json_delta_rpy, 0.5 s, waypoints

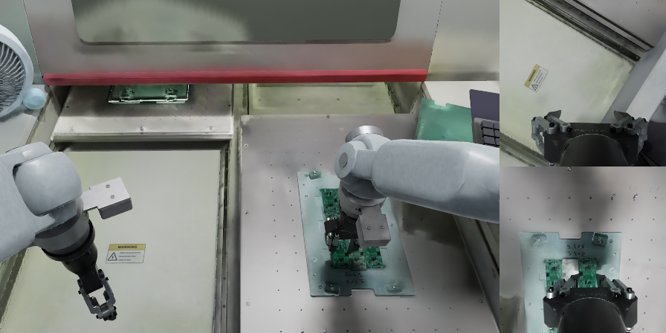R 538 -142 89, 8 -1 -100, 0 100 -1, 33. L 415 288 179, 0 0 -100, -87 -50 0, 100. Camera 115 50 857, 65 -1 -76, -2 -100 0

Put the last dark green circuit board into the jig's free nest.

{"right": {"position": {"x": 3.0, "y": 0.3, "z": -10.3}, "rotation": {"roll": 0.1, "pitch": -0.1, "yaw": -0.1}, "grip": 0.21}, "left": {"position": {"x": -0.4, "y": 0.6, "z": 0.2}, "rotation": {"roll": 0.1, "pitch": 0.0, "yaw": -0.1}, "grip": 1.00}}
